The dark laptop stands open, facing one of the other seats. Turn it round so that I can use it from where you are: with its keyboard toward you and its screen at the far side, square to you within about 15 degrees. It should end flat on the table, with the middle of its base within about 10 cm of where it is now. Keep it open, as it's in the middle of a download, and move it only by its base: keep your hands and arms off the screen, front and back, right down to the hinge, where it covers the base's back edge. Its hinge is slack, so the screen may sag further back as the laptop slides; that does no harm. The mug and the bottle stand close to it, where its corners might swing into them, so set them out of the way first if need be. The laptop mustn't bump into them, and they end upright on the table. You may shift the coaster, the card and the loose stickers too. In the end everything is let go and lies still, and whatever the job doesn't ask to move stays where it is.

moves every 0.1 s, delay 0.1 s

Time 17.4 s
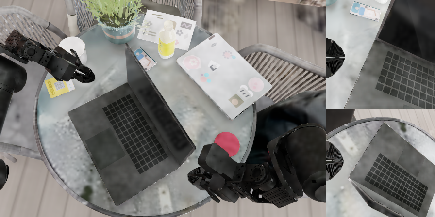C568 R528680270450586515544509589000e628632240 L452698353552585507447539425000e408648270

R482519489499505498500 L508510496503512504500
R481523489499507497500 L506510497504512505500
R480527489498508497500 L504507498504511505500
R481527490498507498500 L503504498503509504500
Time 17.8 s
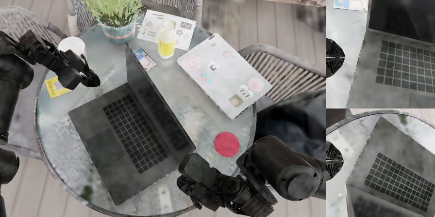C568 R521687268456587521553506585000e623639247 L455702351548588502432539438000e414645274

R485524492498506498500 L501503499502506503500
R491516494499504499500 L500502500501504502500
R493514497499505499500
R494514499499506499500
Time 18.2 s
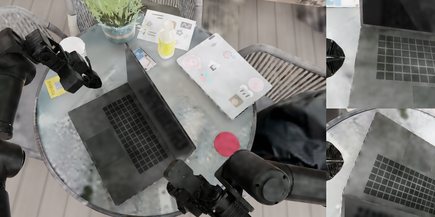C568 R515695267460588524560505580000e617648249 L456703351545589501426538445000e417643277

R494513498498506500500
R496511499499505500500
R496509499499504500500
R496508498499503500500
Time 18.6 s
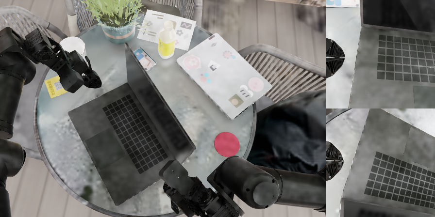C568 R513699267462589527565505576000e615652249 L456703351545589501426538445000e418642278

R497508499499503500500
R497508499499503500500
R498508500499504500500
R499505499
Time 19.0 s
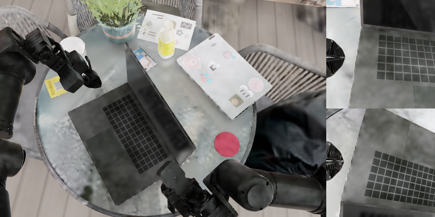C568 R512702267463589528569505572000e613655248 L456703351545589501426538445000e418642278

R500503498e501497503
Re501496504
hold
hold
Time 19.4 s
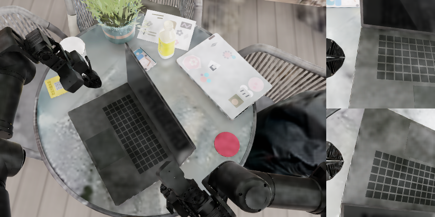C568 R511703267464589528570506571000e613655248 L456703351545589501426538445000e418642278

hold
R500508501501501497500 L501508498
R500515502502501495500 L503515497
R497519501500500497500 L503520494
R498519502 L503519494
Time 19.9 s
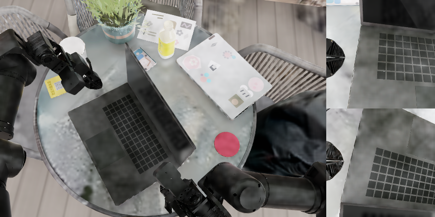C568 R511707268467589531571502571000e611657249 L456706351545589502426538445000e418643277

R497514503 L504516493
R497511503 L504512493
R497505505e498496507 L504508493
R499502506e500493509 L503504495
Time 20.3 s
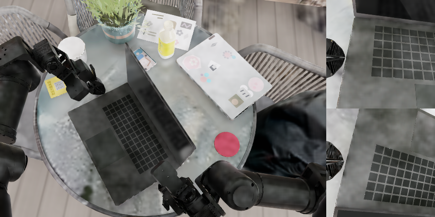C568 R510712269468590530571502571000e610658249 L458712348545589501425538445000e417646276

R500499508 L504502495
R501499509 L504502495
R500498511 L506502495
R500498513 L507502494
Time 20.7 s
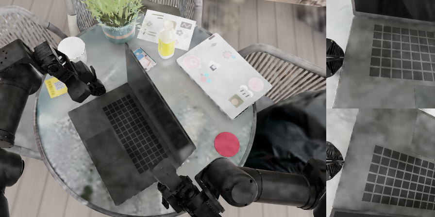C568 R510712270467590528570503572000e610657251 L458712348544590502426538444000e415649273

R500497514 L509501494
R499496516503502500500 L510500494
R498492516503503500500 L512496495
R498489517503503500500 L513492496500502498500
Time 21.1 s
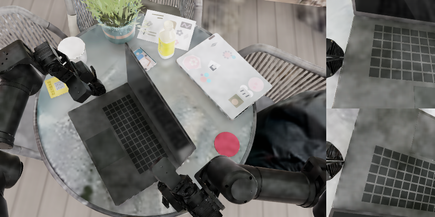C568 R510712270468591526569504572000e609656252 L458712348543590502426536443000e414649273

R498486517504503501500e499490511 L513488496500503497500
R496484517505502501500e500488512 L513486497500503496500
R496486518505502501500 L515487499501503496500
R496489518505503502500 L515490499502503496500
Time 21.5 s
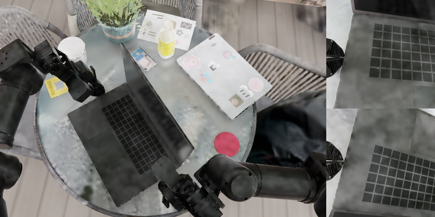C568 R510710270469592524569504572000e609654254 L458711347541591501426534442000e414650272

R496490517505503502500 L514492498501503496500
R497491518505503502500 L514494498501502496500
R497491518505503501500 L514494498501502496500
R497491518505503501500 L514494498501503496500
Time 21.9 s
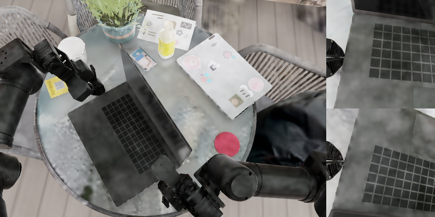C568 R510710270469592524569505572000e609654255 L458710347542591502426535443000e413649272

R497491518505503502500 L513494498501503496500
R496492517505502502500 L514494498501503496500
R497492518505503501500 L515493498501503496500
R497491518505503501500 L514494498501503496500
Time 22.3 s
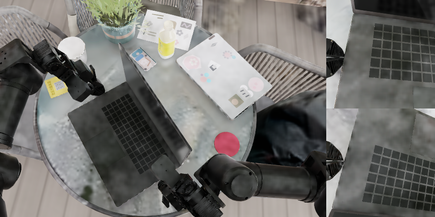C568 R510709270469592524569504572000e609653255 L458711347542591502426535443000e413650272

R498490520505502502500 L515493496501502496500
R499489523505501502500 L516492494501501497500
R502488527506499501500 L514492491500499496500
R504487530506499501500 L513492489500498496500
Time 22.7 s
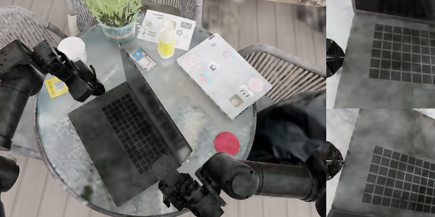C568 R511709270468592523567505574000e610652255 L458710347541591503427535441000e411651270

R506488532506499502500 L513493487500498496500
R507488533506498502500 L514493486501498495500
R507488536507497502500 L514494485500497495500
R507487537508498502500 L514494485500496495500
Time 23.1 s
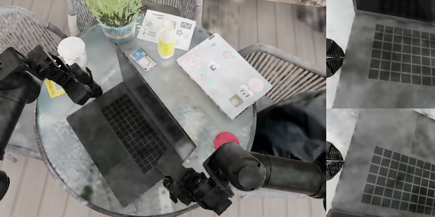C568 R514709272466592518560507580000e613648255 L455709345541591507433535434000e405654264

R506487537508498502500 L516494484500497495500
R505487536508498502500 L516494483500498495500
R504486536508498502500 L517495482500498495500
R503485536507498502500 L517494482500498495500
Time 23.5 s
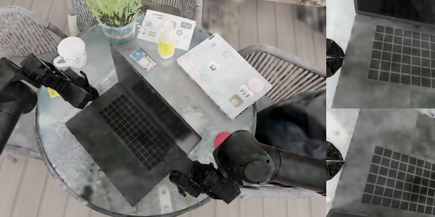C568 R519710276464592515553506585000e615645254 L453709342540591512442535427000e400657256

R502485536507497503500 L518495481500498496500
R501485536508497503500 L518495481500498496500
R500484535508498503500 L520495480500499495500
R498483534507497504500 L520495480500499495500
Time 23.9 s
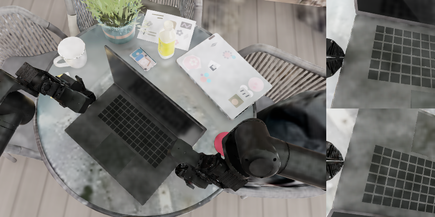C568 R524710280464593512545505589000e617642254 L450709339538591517450536421000e395659250

R497483534507497504500 L520495480500498495500
R496483533507497504500 L520494479500498495500
R494483531506496505500e504486503 L521494479500499495500
R493483530506495505500e504484503 L522495478500499495500
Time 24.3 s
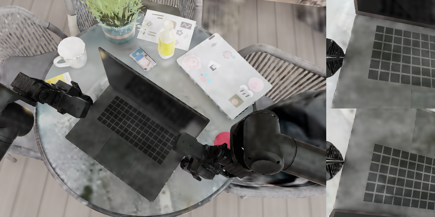C568 R528710285464593510538505592000e618639254 L448709335536591522459536416000e392659243

R491484528507495505500 L521495478500499495500
R489484526506495506500 L521495477499499495500
R488483525506494506500 L522495478500499495500
R487483524506493506500 L522495478500499495500
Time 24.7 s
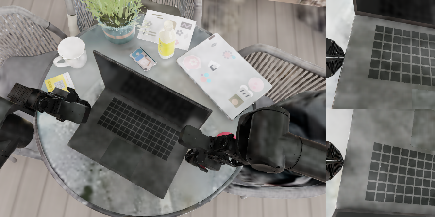C568 R532710290464593507531505595000e620635254 L447709330534590526469537413000e389660237

R486484523506493506500 L522495477500499495500
R485484522505492506500 L523494477500498495500
R485484521505492506500 L524494477499499495500
R485484521505492506500 L524494477499499495500
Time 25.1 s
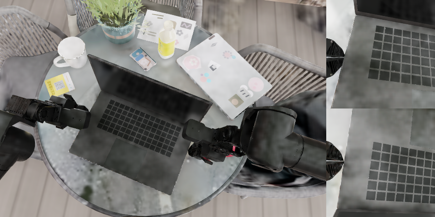C568 R534710295464593505523504597000e621633254 L446709326532590530479537410000e387660231

R484484519505491507500 L524495477500499495500
R483485518505490507500 L524495476500499495500
R483485516504490506500 L524494476500499495500
R483485515504490505500 L524494477500499495500
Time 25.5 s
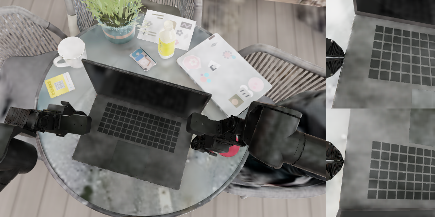C568 R537709300462593502515504599000e621630254 L445709321529590533489538408000e386660226

R482485515504490505500 L524494477500500495500
R480486513503489506500 L523494478500499495500
R479487512503488506500 L523493478500499496500
R479487511503488505500 L523493479501499496500
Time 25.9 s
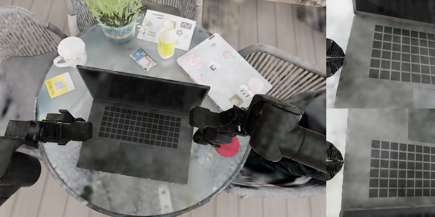C568 R538709305462593501508503600000e621629255 L445709316527590535497537407000e385661222

R479487509502489505500 L524493479501499496500
R478488507502490505500 L523494481500500496500
R478488504502491505500 L524494484500501495500
R478490503502491505500 L523496485500502495500
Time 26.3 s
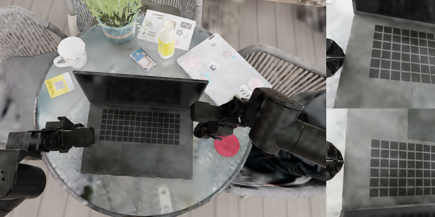C568 R539709310462593498499502600000e620629257 L445708311523589539507538408000e385661218

R478490503502491505500 L524496486501502496500
R477490502501491505500 L523495488501502496500
R477491501501492505500 L523496489501503496500
R477491500502492505500 L523497489501503496500
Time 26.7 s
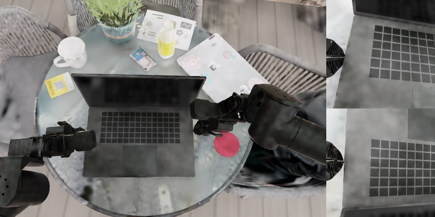C568 R539710312462593496495502600000e619629258 L445709308521589540511538408000e386662217

R477490497502493505500 L523495491500504496500
R477489496501494505500 L523494493500505496500
R476489495501495505500 L521492495501505496500
R476488495501494505500 L521492495501505496500
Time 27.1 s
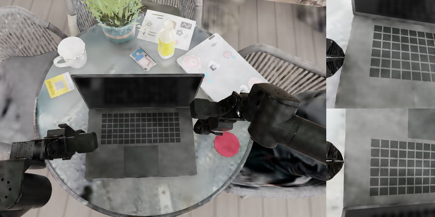C568 R539711313463593496493501600000e619629258 L446710307521590539512537408000e386663216

R476488494501494506500 L520492495501505496500
R476488494500494506500 L520492496502505496500
R476488494500494505500 L521492495502505496500
R477489494501495505500 L522492495501506496500
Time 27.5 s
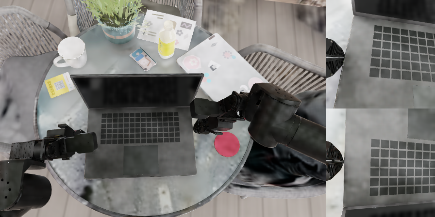C568 R539710313462593496493501600000e619629258 L445711307521589540513538408000e386663216

R477489494501495505500 L521491496501505496500
R477488493501495505500 L521491496501505496500
R477488492500494505500 L521492496501505496500
R476488493500494505500 L521492496501505496500
